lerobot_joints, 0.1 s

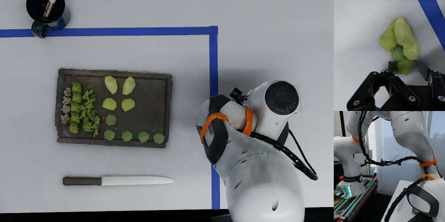R joints -21 41 -7 -120 11 161 9, 494 -272 10, 0 0 -100, 70 71 0, 59. Camera 450 -32 1117, 7 -1 -100, -15 -99 0
{"j1.pos": -20.8, "j2.pos": 41.2, "j3.pos": -6.9, "j4.pos": -119.6, "j5.pos": 10.7, "j6.pos": 161.3, "j7.pos": 8.6, "grip.pos": 66}

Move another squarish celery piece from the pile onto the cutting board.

{"j1.pos": -20.6, "j2.pos": 40.9, "j3.pos": -7.0, "j4.pos": -120.0, "j5.pos": 10.6, "j6.pos": 161.3, "j7.pos": 8.7, "grip.pos": 66}
